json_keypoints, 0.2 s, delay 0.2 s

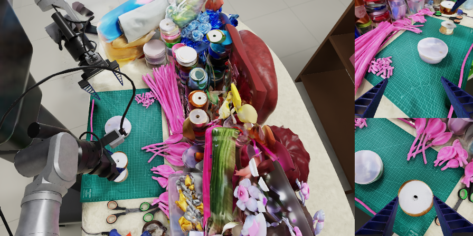R 242 -133 108, 35 23 -91, 57 -82 1, 64. L 200 161 80, 50 -71 -49, -82 -57 1, 102. Camera 435 -368 886, 2 44 -90, 100 -7 -2
{"right": {"points": [200.5, -160.2, 216.6, 218.1, -98.1, 107.1, 266.1, -167.2, 108.0]}, "left": {"points": [141.0, 247.1, 139.1, 150.5, 126.5, 80.3, 250.5, 196.2, 79.6]}}

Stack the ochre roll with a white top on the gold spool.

{"right": {"points": [181.1, -176.5, 190.8, 210.5, -130.6, 81.8, 235.4, -166.1, 82.1]}, "left": {"points": [140.9, 247.2, 138.9, 149.7, 126.2, 80.0, 250.9, 196.7, 79.3]}}
